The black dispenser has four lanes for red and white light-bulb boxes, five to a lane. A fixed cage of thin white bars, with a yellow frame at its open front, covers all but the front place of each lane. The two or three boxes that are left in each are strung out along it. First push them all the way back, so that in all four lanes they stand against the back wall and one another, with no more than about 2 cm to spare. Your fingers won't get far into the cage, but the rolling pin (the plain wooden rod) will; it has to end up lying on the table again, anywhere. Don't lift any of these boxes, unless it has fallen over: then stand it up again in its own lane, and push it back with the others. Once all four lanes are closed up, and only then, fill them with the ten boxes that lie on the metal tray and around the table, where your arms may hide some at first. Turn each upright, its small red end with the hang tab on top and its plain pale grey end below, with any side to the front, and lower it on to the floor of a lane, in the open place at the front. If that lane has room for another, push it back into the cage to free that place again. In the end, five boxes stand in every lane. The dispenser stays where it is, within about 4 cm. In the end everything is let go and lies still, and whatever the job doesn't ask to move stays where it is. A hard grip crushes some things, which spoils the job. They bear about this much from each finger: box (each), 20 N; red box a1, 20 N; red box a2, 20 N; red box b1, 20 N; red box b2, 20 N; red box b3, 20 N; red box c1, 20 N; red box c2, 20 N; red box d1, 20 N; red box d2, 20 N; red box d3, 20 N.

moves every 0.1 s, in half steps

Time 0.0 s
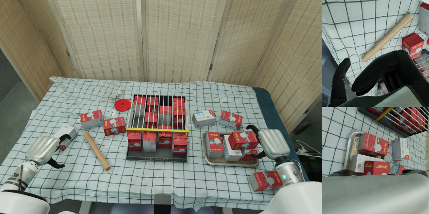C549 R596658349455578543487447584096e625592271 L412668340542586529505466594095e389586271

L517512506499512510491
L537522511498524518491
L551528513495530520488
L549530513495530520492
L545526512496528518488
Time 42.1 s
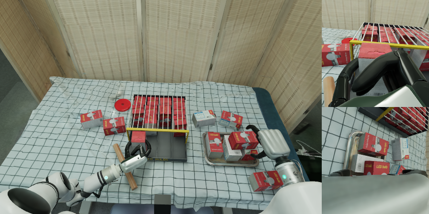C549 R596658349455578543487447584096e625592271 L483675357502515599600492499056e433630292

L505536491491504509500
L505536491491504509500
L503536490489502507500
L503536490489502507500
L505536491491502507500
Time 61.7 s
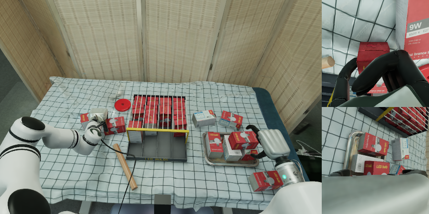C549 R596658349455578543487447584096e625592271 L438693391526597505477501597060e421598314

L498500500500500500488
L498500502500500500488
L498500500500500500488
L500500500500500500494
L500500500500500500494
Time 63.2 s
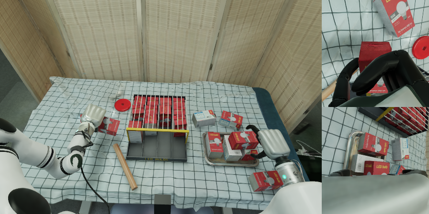C549 R596658349455578543487447584096e625592271 L435671378497596527518474595056e409590307

L503466462519526525500
L507468463519526525500
L513472461517526523500
L515472462519526523500
L519474462519526523500
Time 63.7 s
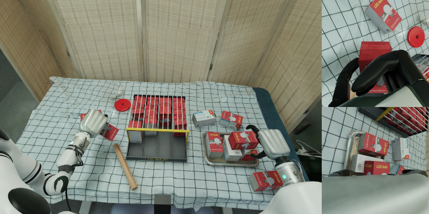C549 R596658349455578543487447584096e625592271 L438663369485588545546466582056e406591304

L528480461519526523500
L534484462519526523500
L536486463519526521500
L537488467519526521500
L541492467519526521500
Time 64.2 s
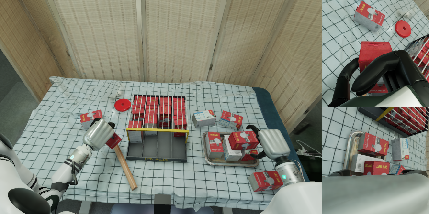C549 R596658349455578543487447584096e625592271 L446659360480574564571466562056e406596302

L545496470519526521500
L546498472521526521500
L550502475521526521500
L552506477519526521500
L553510483521528521500
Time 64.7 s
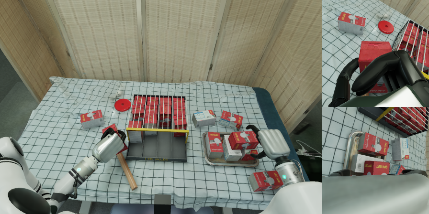C549 R596658349455578543487447584096e625592271 L458659354483556581589473537056e410602303

L553514485521528521500
L552518487521526521500
L552522491521526521500
L551526495521526521500
L549528497521526523500
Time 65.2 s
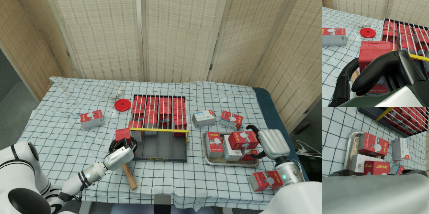C549 R596658349455578543487447584096e625592271 L470664352493537593598487512056e416609304

L546534502519526523500
L541538508519526523500
L525524506512516514500
L513522510503506505500
L506524517
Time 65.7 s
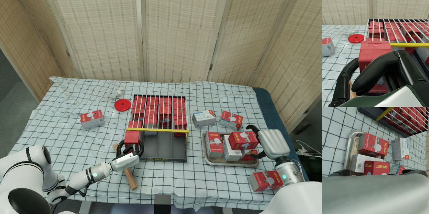C549 R596658349455578543487447584096e625592271 L476671354503527596600499497056e421613305

L504522517
L503520506
L502520500
L502520498
L502516498
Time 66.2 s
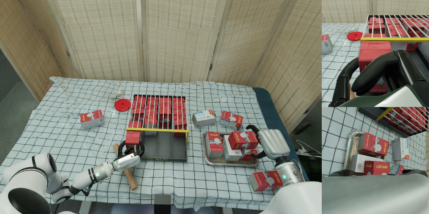C549 R596658349455578543487447584096e625592271 L476676356502526596600499498056e424619301

L502514498
L500514498
L502514498
L502512498
L502506498
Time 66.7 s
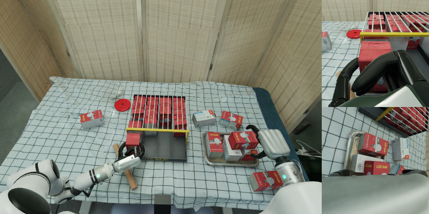C549 R596658349455578543487447584096e625592271 L476679356502527596600499498056e426622298

hold
hold
hold
hold
L502500498500500500515
L500500498500500500515
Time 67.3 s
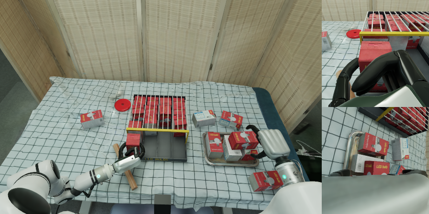C549 R596658349455578543487447584096e625592271 L476679356502527596600499498058e426622298

L500500500500500500508
hold
hold
hold
L500492472500500500507
L498484445500500500507
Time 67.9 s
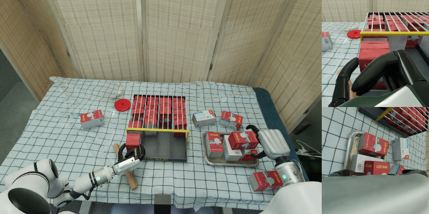C549 R596658349455578543487447584096e625592271 L477678352502526597600500498064e424621299

L498484441490502499500
L495488451484500500496
L496508473475500503494
L497532492467500502488
L497544506465500503488
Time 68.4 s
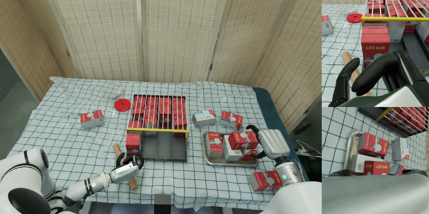C549 R596658349455578543487447584096e625592271 L476681344503546589600498498057e420614303

L501548508465502503488
L500546514467502504488
L499542518467500504488
L499530534475500505488
L500520546483500504488
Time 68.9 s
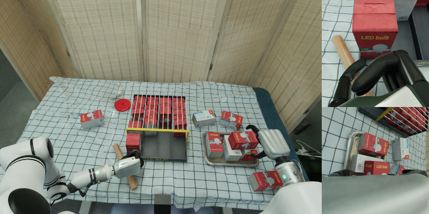C549 R596658349455578543487447584096e625592271 L476691348502570571600499498031e423609309

L500508561494500503494
L501502565
L504498543
L505500533
L504502533
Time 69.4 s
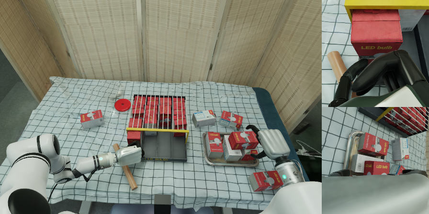C549 R596658349455578543487447584096e625592271 L477692360502571570600500498027e427609311

L503498537
L502500529
L503500523
L503500510
L503500508
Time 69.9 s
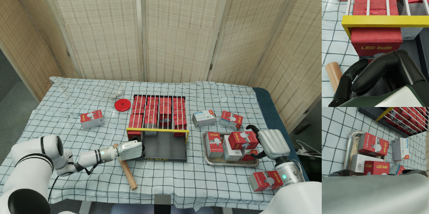C549 R596658349455578543487447584096e625592271 L477692366502571570600500498027e428610311

L502500512
L502500516
L502500514
L502500514
L503502508
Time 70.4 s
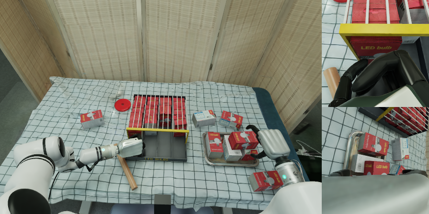C549 R596658349455578543487447584096e625592271 L477692369502571570600500498027e429611311

L501500506
L499500504
L499500504
L499500504
L499500504
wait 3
L491488475497494495500
L485478447493488491500
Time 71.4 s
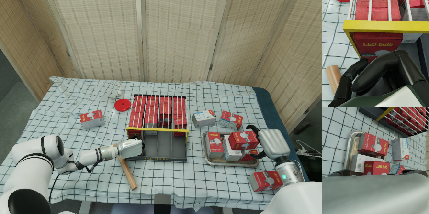C549 R596658349455578543487447584096e625592271 L476691366501572570600499501026e428610311

L488480454491492491500
L479482475488484486507
L468480483487476480507
L460480484485472478508
L455480488485470478507
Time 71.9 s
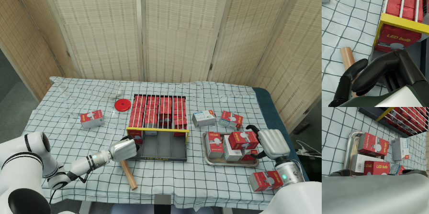C549 R596658349455578543487447584096e625592271 L469687360499579561597485520029e421605310

L450480495485468478511
L448480499485468480510
L445478506485468480513
L442478510487468480510
L435480515488468482513
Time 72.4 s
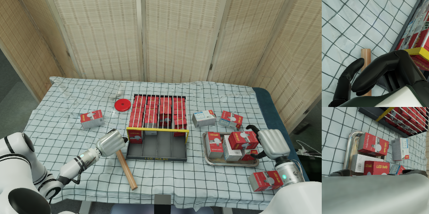C549 R596658349455578543487447584096e625592271 L457683361499587550585475547042e414602306

L435482517486468484510
L432482525486468486513
L434482527486468486511
L457488516493480491507
L459490519493480491510
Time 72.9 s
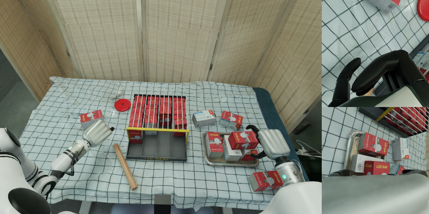C549 R596658349455578543487447584096e625592271 L441679367498592538565472571058e408596305

L448490525488472488510
L457488522491480493507
L460488523491480491510
L449490529488474488510
L460490525493480493507
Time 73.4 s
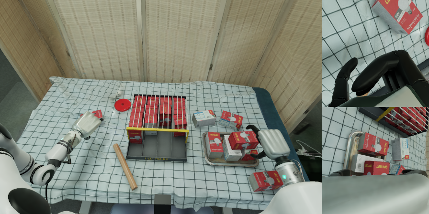C549 R596658349455578543487447584096e625592271 L429677374500596529545474586069e407589306

L464492525493480493510
L453494530488474486510
L440490542486468486512
L442494540486468486509
L450496539486468484508
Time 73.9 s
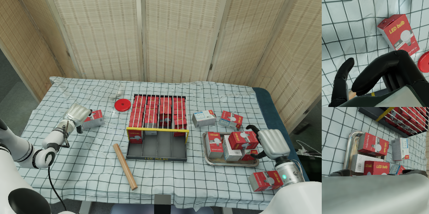C549 R596658349455578543487447584096e625592271 L416676382506598518518482597082e407583307

L448500537486466486505
L454502538488466484500
L459506537488468484500
L477504521493482491500
L483508518493486491500
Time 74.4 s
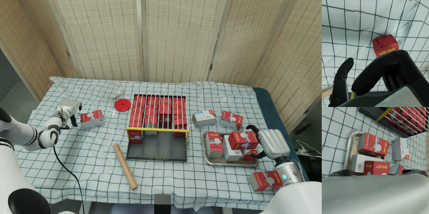C549 R596658349455578543487447584096e625592271 L406677391514598510491491599084e410581310

L481512520493482489500
L479508521493480489500
L492508511495490493500
L493506509497492495500
L493508509497490494500
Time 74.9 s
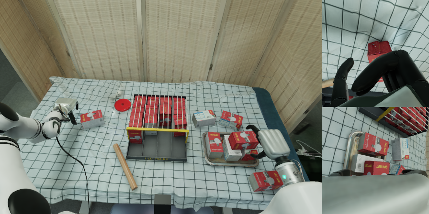C549 R596658349455578543487447584096e625592271 L401679394520598508478497597084e412582312

L493506509497490494500
L493506507497492495500
L493506509499494496500
L493508507499494496500
L493508505497492495500
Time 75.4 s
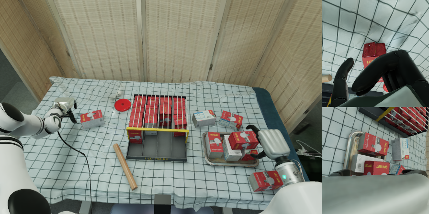C549 R596658349455578543487447584096e625592271 L399681397525597508470500595084e414584313

L495506503498494498500
hold
hold
hold
hold
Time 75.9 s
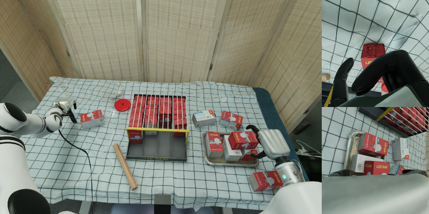C549 R596658349455578543487447584096e625592271 L399681397525596508468501595084e415585314

hold
hold
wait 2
L500526500
L500548500
L503542494
